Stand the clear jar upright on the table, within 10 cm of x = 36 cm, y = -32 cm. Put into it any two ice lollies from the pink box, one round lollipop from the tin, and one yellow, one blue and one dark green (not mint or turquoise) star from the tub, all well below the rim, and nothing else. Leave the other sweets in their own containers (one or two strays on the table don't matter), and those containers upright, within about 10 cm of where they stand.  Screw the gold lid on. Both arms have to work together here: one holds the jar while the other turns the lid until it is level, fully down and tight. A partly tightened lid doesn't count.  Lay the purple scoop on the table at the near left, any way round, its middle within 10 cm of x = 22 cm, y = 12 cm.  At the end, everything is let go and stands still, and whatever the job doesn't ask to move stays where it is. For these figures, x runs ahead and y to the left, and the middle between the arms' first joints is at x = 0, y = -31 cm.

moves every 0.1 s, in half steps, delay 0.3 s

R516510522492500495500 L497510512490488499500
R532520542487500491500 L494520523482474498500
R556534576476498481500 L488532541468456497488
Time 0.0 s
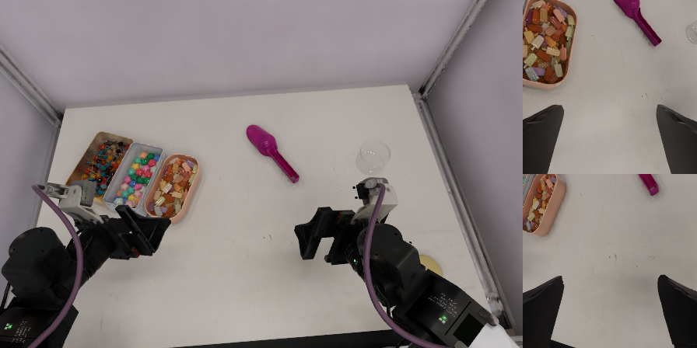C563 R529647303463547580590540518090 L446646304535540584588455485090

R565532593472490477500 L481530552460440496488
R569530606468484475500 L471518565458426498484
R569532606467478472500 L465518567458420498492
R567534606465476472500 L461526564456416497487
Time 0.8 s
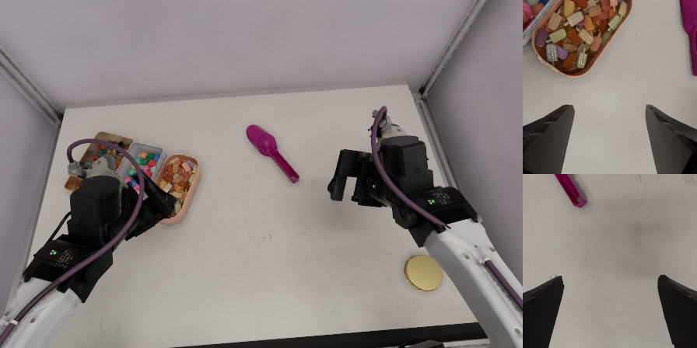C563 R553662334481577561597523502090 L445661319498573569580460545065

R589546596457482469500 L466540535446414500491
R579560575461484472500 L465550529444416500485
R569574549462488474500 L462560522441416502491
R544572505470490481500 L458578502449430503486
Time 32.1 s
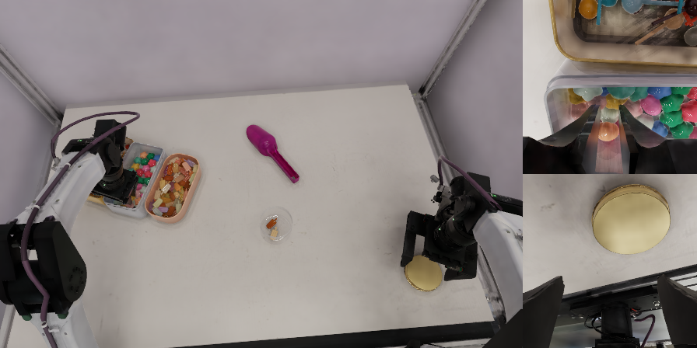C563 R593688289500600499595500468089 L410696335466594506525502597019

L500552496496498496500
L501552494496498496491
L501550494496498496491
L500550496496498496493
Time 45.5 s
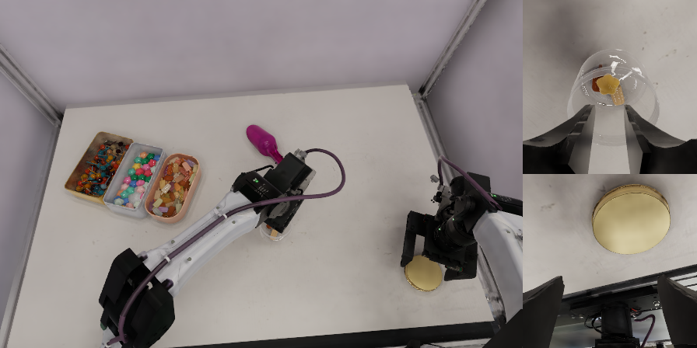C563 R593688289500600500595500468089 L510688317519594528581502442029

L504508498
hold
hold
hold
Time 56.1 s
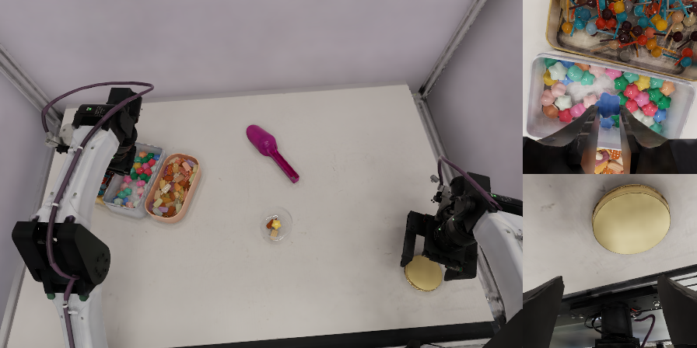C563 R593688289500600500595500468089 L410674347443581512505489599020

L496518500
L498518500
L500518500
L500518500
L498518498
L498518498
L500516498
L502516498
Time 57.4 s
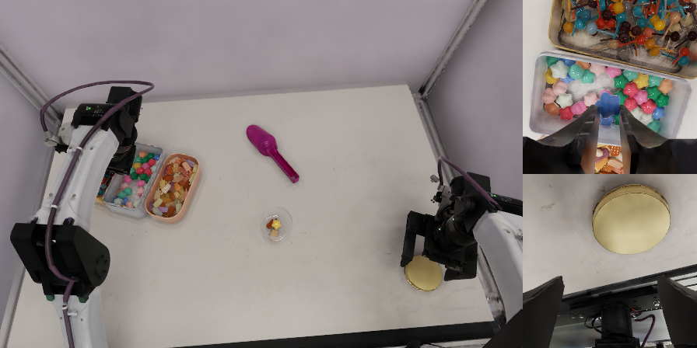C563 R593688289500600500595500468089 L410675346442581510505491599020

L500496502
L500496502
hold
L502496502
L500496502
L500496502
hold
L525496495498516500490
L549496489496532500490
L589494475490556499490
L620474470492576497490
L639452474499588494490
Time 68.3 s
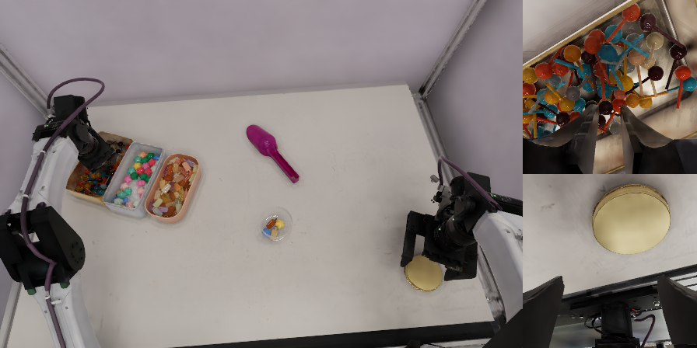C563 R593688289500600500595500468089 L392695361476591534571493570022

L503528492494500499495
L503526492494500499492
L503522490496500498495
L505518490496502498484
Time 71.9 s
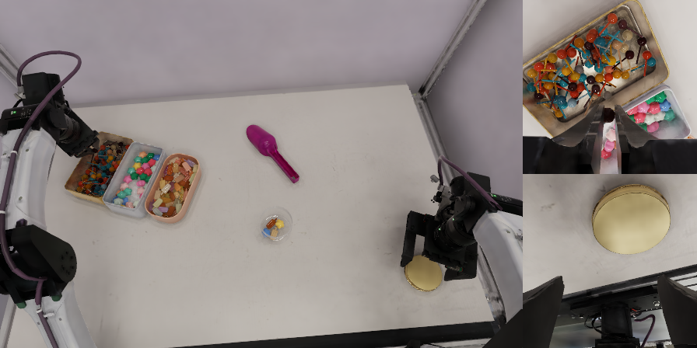C563 R593688289500600500595500468089 L393671360475587543571487569012

hold
hold
hold
hold
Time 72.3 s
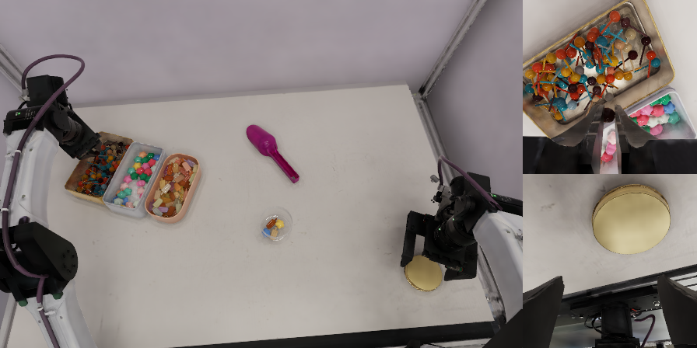C563 R593688289500600500595500468089 L393674360475588541571488569012

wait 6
R510516503500502500500 L525496491498508502490
R520532504 L552496481498518502490
R530546505500504500500 L598496464496532504490
R534560504498504500500 L635474456500546504490
R532554503 L659442458508554505490
R525546507502500500500 L665428463514560505490
R517530506 L663438459512560503490
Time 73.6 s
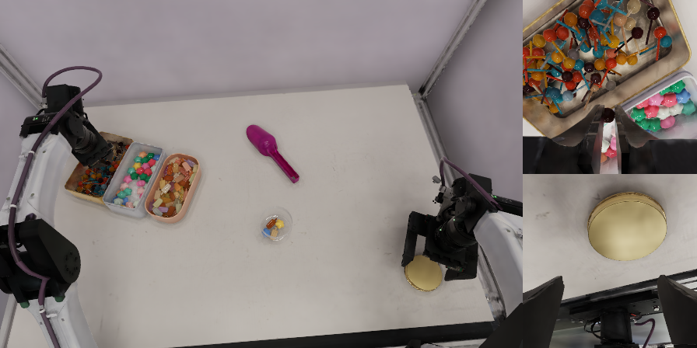C563 R595692289500600499594500465089 L404682353479592534579495561012

R512520505 L660456450506560503490
R506514501 L658470446502558502490
R504512498 L659474442500558504490
R504512496 L661472440498558502490
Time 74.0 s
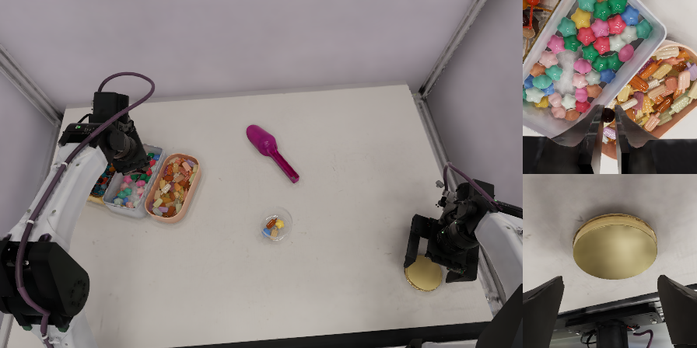C563 R598696290500600500593500464089 L428676348488590541593496537012

R502512496 L661468438498560502490
R502512496 L658468434496560502490
R500508496 L656466434496558502490
L657464438496558502490
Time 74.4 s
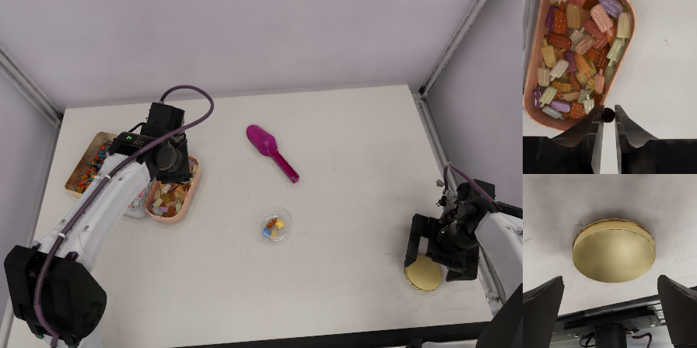C563 R599697290500600501593500464089 L456677340498591541600499506012

L659474440494558503490
L657494436489558507490
L652506431485558509490
L623532436485550509490
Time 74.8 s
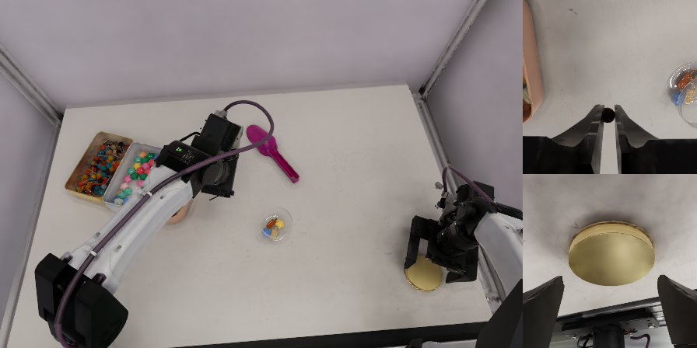C563 R599698290500600499594500465089 L483672330510591539597500474012

L596552446485542507490
L546576461487524507490
L514588483491512505490
L500578498
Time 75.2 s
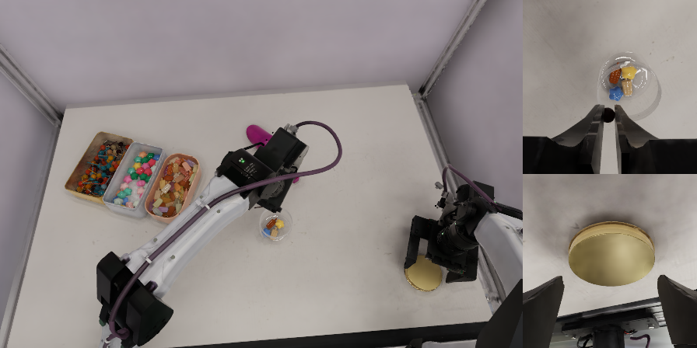C563 R599698290500600500594500465089 L512676320519593531583501444012

L500568502
L507532509503500494490
L509510511505500492490
L507498509503500494514
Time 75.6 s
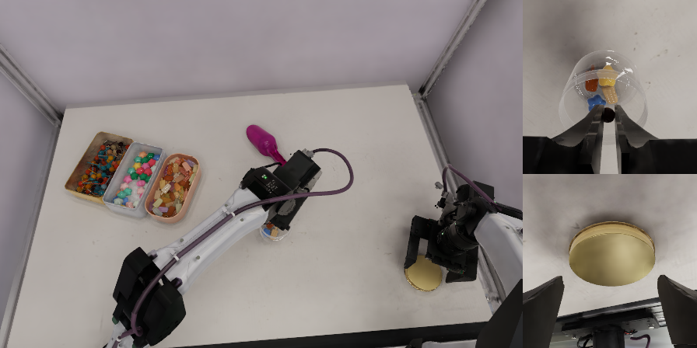C563 R599698290500600500594500465089 L512689316516595525580502440012

L502496504500500496511
L500496500500500498510
L498496500
L498496500
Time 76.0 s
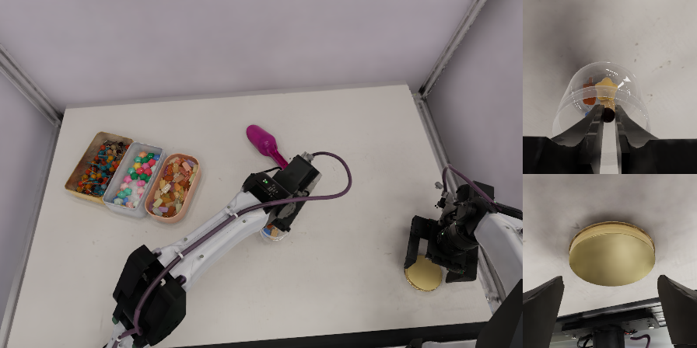C563 R599698290500600500594500465089 L513692318518595527580502440023

L498496500
L498494500
L498494500
L496494500
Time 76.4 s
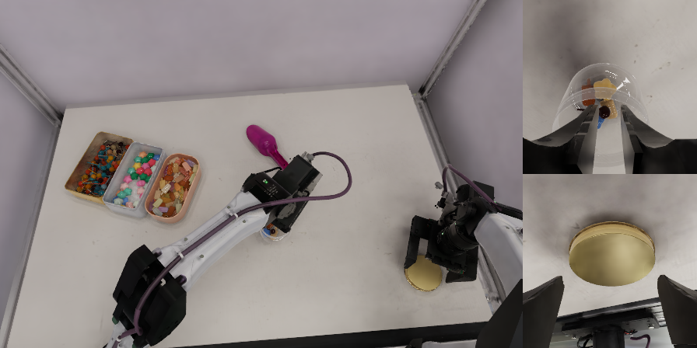C563 R599698290500600500594500465089 L514692318518595527580502440023

L496494500
L498494502
L500492502
L500490502
L500490502
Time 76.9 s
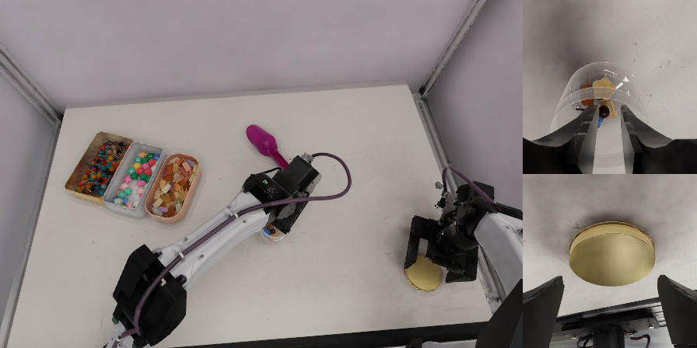C563 R599698290500600500594500465089 L513692317518595526580501440023

L500492502
R502502502 L500458502
R504504502 L500426502
R504510502 L479388510504486498500
R502516500 L458362520508472497500
R502530502 L406400530510446501500
R502540502 L365438538514424503500
R502534504 L342476548517408506500
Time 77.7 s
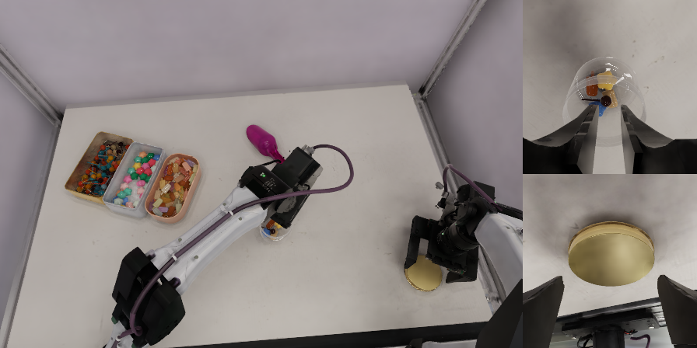C563 R599698290500600500594500465089 L513681319520594529581500442023

R503524506 L337500556519400508500
R503512510 L352506569526400505500
R503508510 L358506572528400505500
R503508506 L356502572530398505500
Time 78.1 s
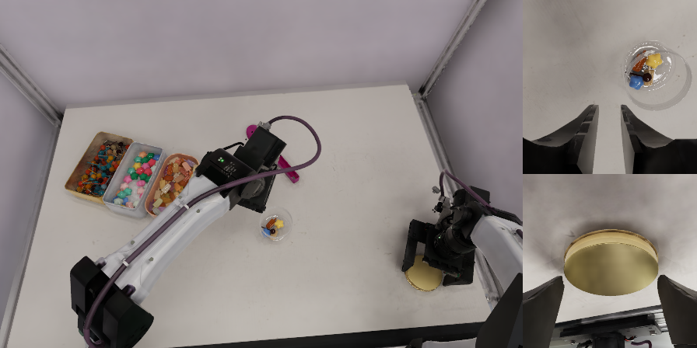C563 R599702289499600499594500465089 L493672323508593537595503470023

R501508506 L352496571532398505500
R502506504 L348494569534396505500
R502504502 L345494562531396507500
L343496560531396507500
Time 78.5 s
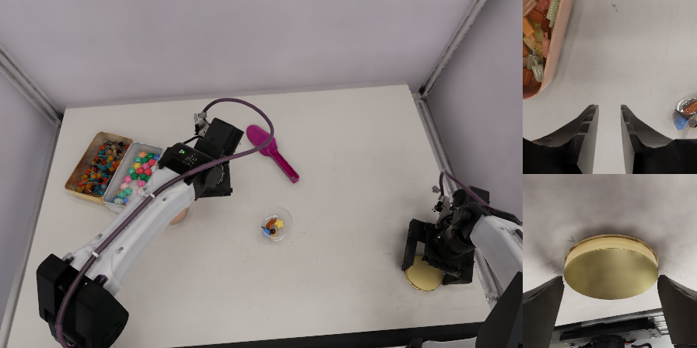C563 R599702289500600500594500465089 L470673333487589544598507516023

L343498560529398509500
L343502560527398509500
L345510560523398510500
L354548547511406511500
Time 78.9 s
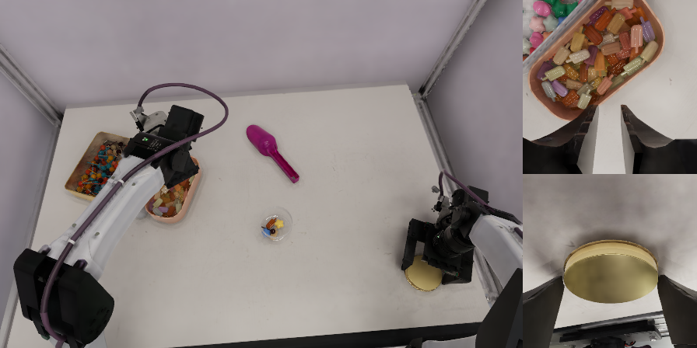C563 R599703290500600500594500465089 L444671342463582543575500566023

L364574534501416512500
L400604514489442513500
L432620499481464512500
L461606490479482512495
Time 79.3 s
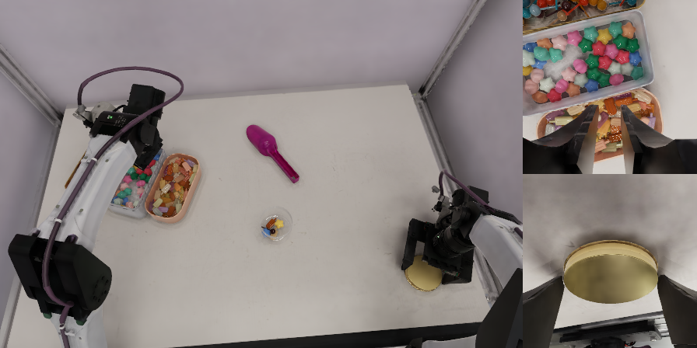C563 R599703290500600500594500465089 L424670352448578534543490590023

L477588494483490510495
L483564494487494511500
L482548496491494511500
L482538496493494509500
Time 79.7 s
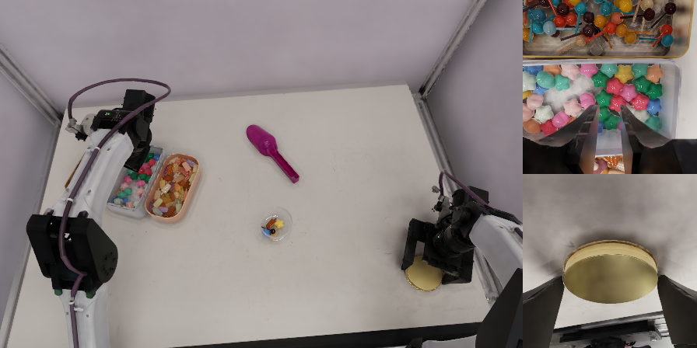C563 R599703290500600500594500465089 L414684354442579519527496596018

L484536494493494511500
L485538492491494511500
L485538492491494511500
L487536493491496509500
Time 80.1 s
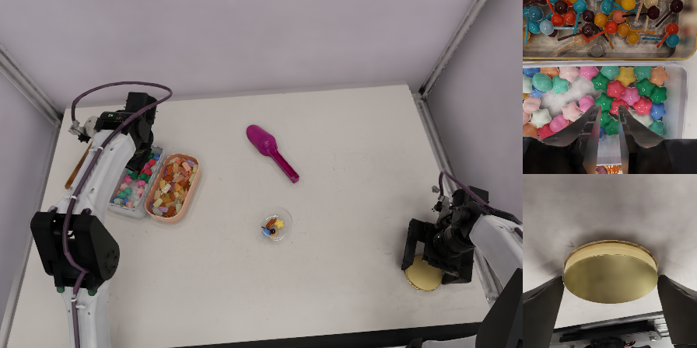C563 R599703290500600500594500465089 L414685354442579519527496596018

L491522493493496507500
L494504495
L496492498
L500492500
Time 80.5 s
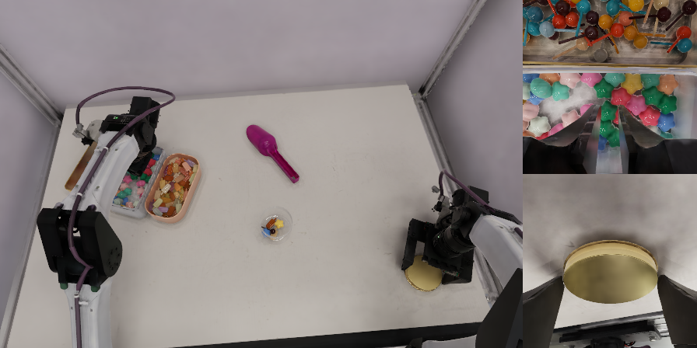C563 R599703290500600500594500465089 L412691354439578515525501597018

L502492500
L504494502
L504494504
L504496502
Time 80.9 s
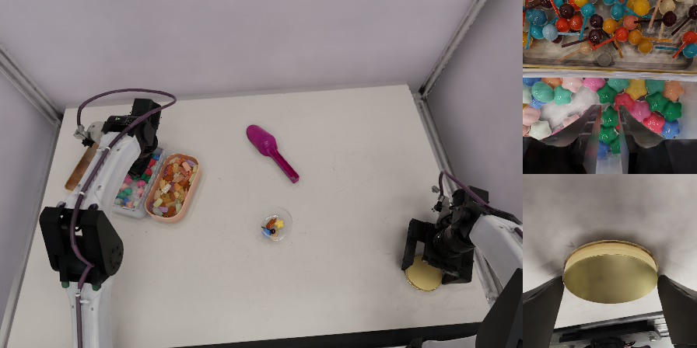C563 R599703290500600500594500465089 L411691353437577514524502597018

hold
hold
hold
hold
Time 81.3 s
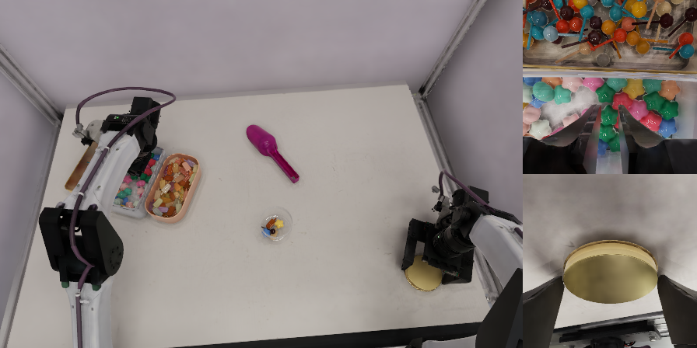C563 R599703290500600500594500465089 L411689354437577515524501597018

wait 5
L502502498
R500500502500500500460 L497516494
R500500502500500500460 L493528489
R500500502500500500460 L489542491
R500498502500500500460 L486538503
R500470502500500500460 L484524516512502497500
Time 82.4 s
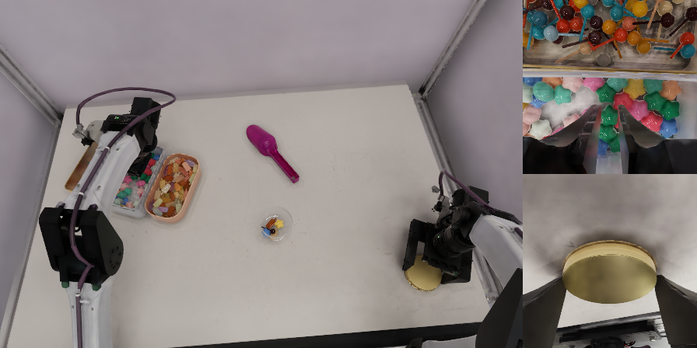C563 R599703290500600500594500465084 L411691353437577513524502597018

R500442502 L482528518510502497500
R500428502 L484524514508500497500
R500422502 L484524514506500497500
R499442494 L487522513506498497508
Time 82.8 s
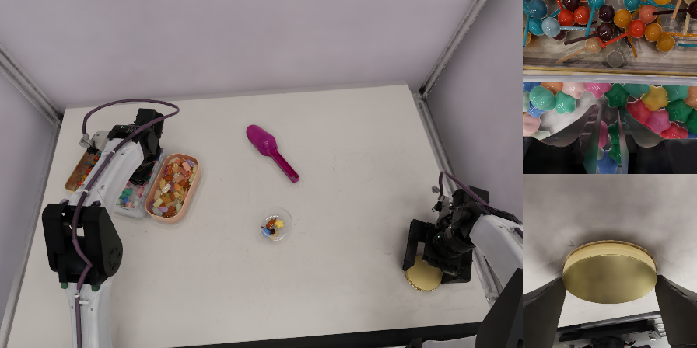C563 R599702290499600499594500465084 L411698351437576512524505597018

R497462492 L485522512506498497508
R497478490 L487522513507498495515
R499484494 L489522513507498495510
R500484500 L489520513507498495507
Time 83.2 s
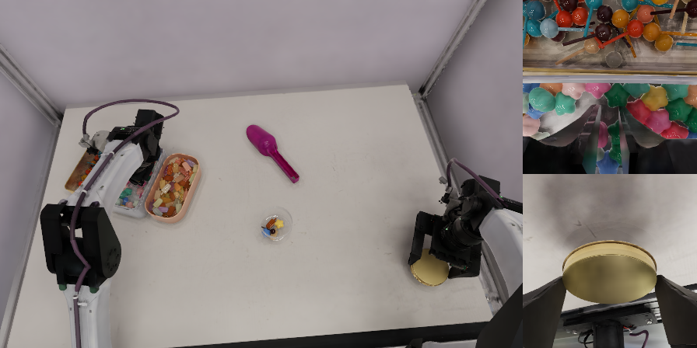C563 R599694291499600500594501465084 L410698351436576513525504597024

R502484502 L493520513505498494500
R502486502 L493520509503498494493
R502488504 L493520509503498494493
R502494502 L493520507502498496469
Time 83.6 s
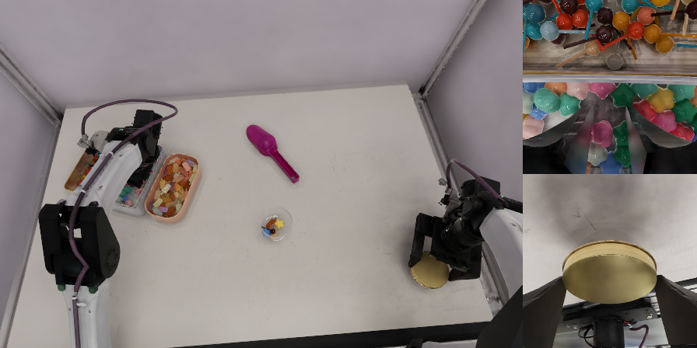C563 R599694290499600498594501465084 L410698351436576514525503597033

L492520501498498500474
L494518495496500500484
L499516486492500501500
L506494483492500501500
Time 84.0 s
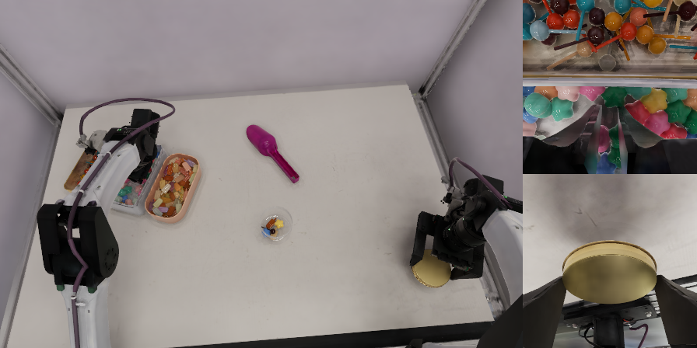C563 R599692290500600500594501465084 L409698354438577517524498597000

L512470483492500501500
L514440481494500501500
L518408484
L516374486502502502500
L515350493508502503500
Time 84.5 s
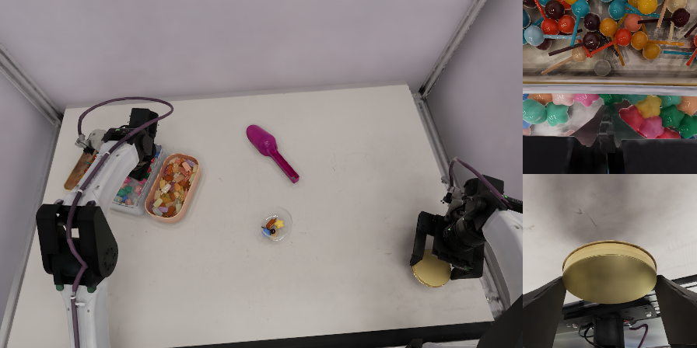C563 R599692290500600500594501465084 L409698354438577517524498597000

L515360491510502503500
L515364490510502503500
L513388489510502503500
L513404487508502503500
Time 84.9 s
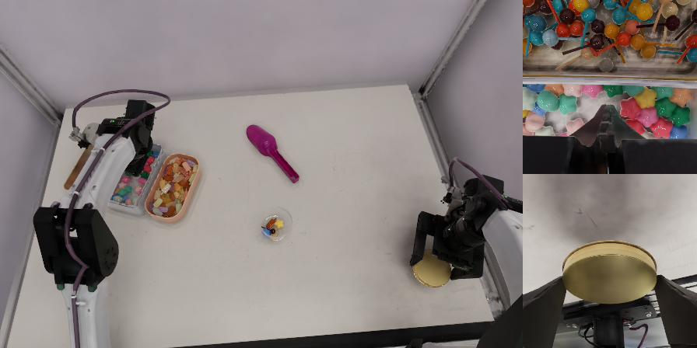C563 R599692290500600500594501465084 L409690354438577515524500597000

L513416489508502503500
L515418493510502503500
L515418495512502503500
L514422497512502503500
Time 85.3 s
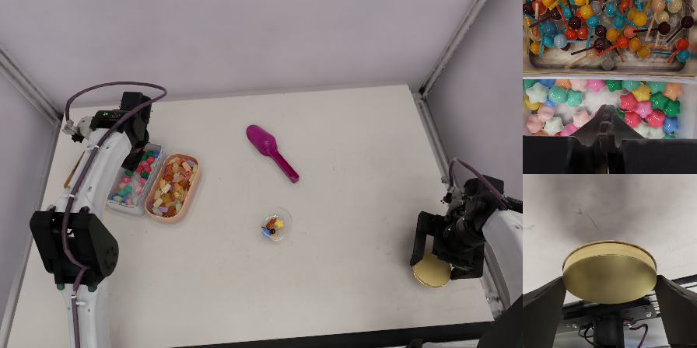C563 R599692290500600500594501465084 L409685353438578514524501597000

L512426497512502503500
L510434499512502503500
L506452499510500503500
L500480500
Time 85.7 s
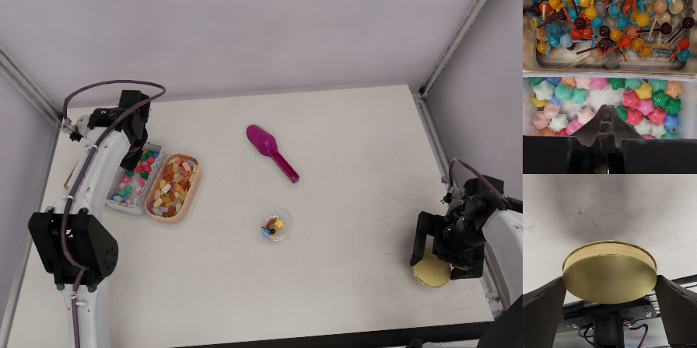C563 R599692290499600500594501465084 L409681352438577515524500597000

L494506501
L496518500
L496520502
L498520502
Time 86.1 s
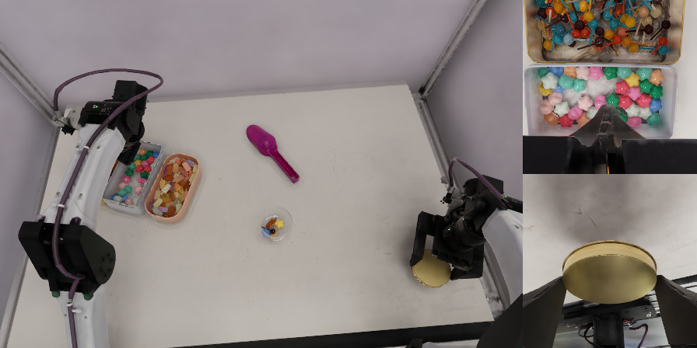C563 R599692290499600500594501465084 L411672352438576520524494597000

L498520500
L498520502
L498520502
L500520502
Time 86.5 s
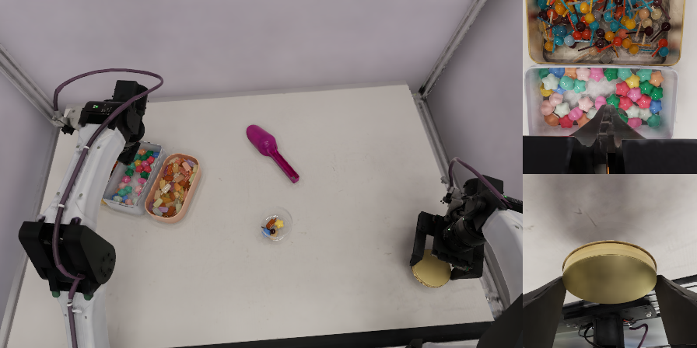C563 R599692290499600500594501465084 L411672352438576520524494597000

L500514500
L500506500
hold
hold
hold
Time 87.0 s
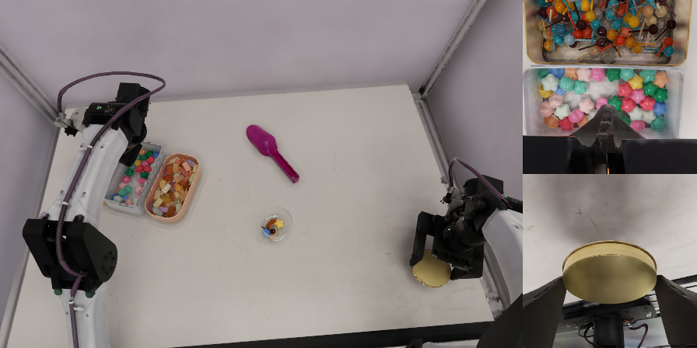C563 R599692290499600500594501465084 L411675352437576518524497597000

L502500502496518498514
L504500502492534497507
L508500505486558495508
L513478511489578491500
L514458524493590485508
L517454528495598485507
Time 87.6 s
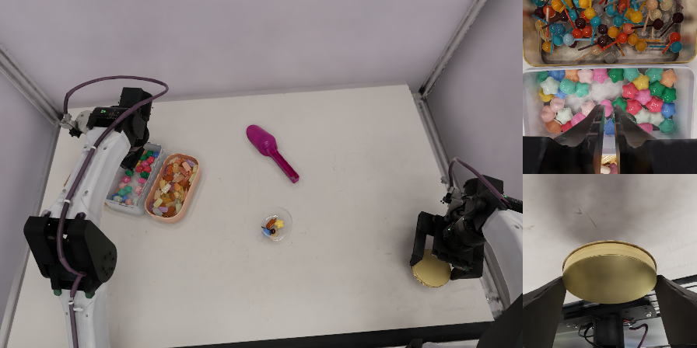C563 R599692290499600500594501465084 L411680351438577518531503595009

L521460532493604485510
L525474529490608485506
L528480525488610485509
L530480521488610485506
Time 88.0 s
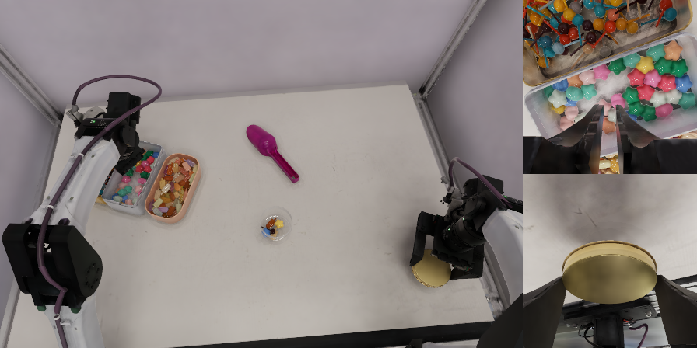C563 R599692290499600500594501465084 L412680351451582531563509578014

L530480517488610485509
L532480517488610485506
L532482519488610485508
L532496517486610484505
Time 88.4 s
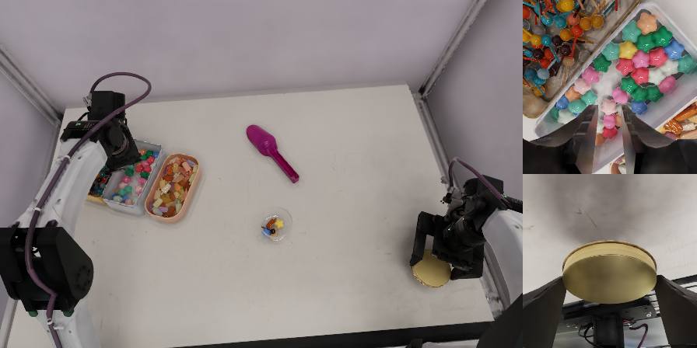C563 R599692290499600500594501465084 L413681353473588539591510541025

L530540505481588486500
L527570493477566486500
L523574490481542486493
L521562496489528487493
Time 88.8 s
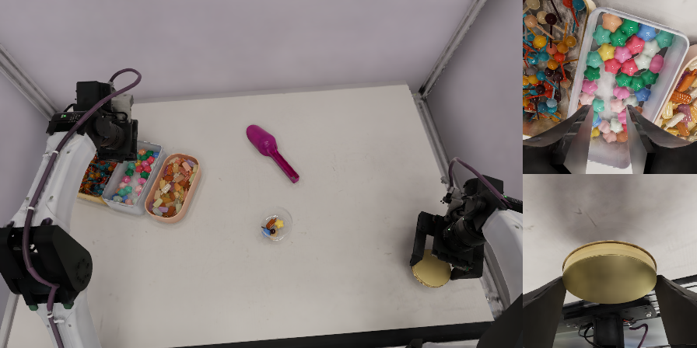C563 R599692290499600500594501465084 L415679357494591541600508497033

L516530504497518488495
L514508505503512488500
L513502507503510488500
L511504507503508490500
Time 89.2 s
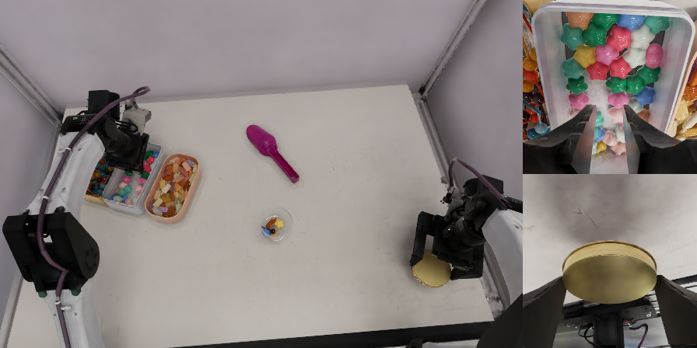C563 R599692290499600500594501465084 L417690355503595530597504478027

L512502505503508490500
L512502505503508490500
L512502505503508490500
L510504503501506492500
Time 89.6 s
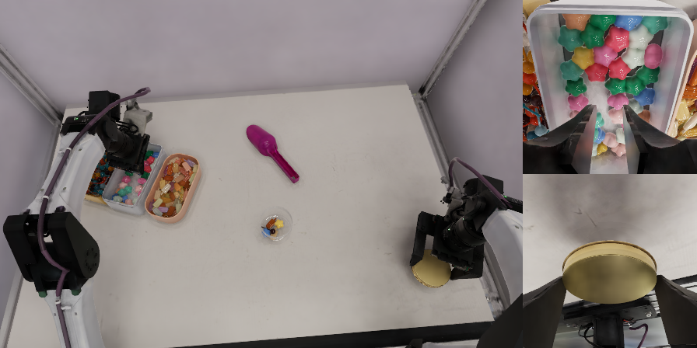C563 R599692290499600500594501465084 L417690355503595531597504476027

L506504501501504494500
L504504500
L502504500
hold
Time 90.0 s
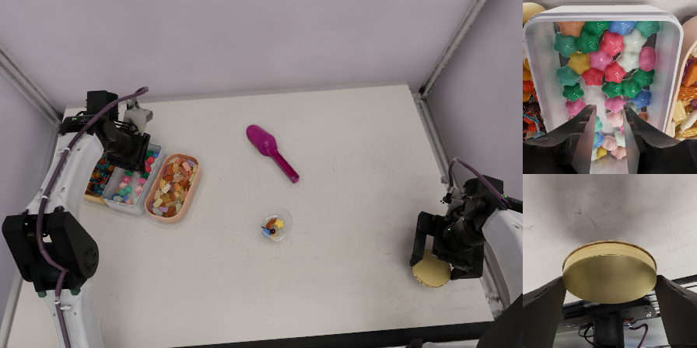C563 R599692290499600500594501465084 L418690356508595532596501473027

hold
hold
L494512501
L488520503
